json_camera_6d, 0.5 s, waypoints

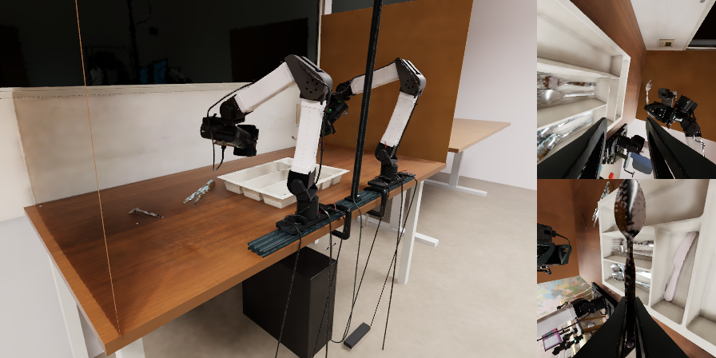R 178 -165 1275, -64 76 -16, 46 54 71, 9. L -49 -118 1102, 34 8 94, 12 -99 4, 42. Camera 428, 0 -95 -31
{"right": {"position": [0.178, -0.165, 1.275], "rotation": [-0.621, -0.376, 0.687, 0.459, 0.537, 0.708], "gripper": 0.009}, "left": {"position": [-0.049, -0.118, 1.102], "rotation": [-0.931, -0.100, 0.352, 0.122, -0.992, 0.041], "gripper": 0.042}}

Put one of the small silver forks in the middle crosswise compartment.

{"right": {"position": [0.188, -0.135, 1.342], "rotation": [-0.675, -0.469, 0.570, 0.663, -0.046, 0.747], "gripper": 0.000}, "left": {"position": [-0.219, -0.051, 1.045], "rotation": [-0.921, -0.283, 0.269, 0.388, -0.738, 0.552], "gripper": 0.043}}
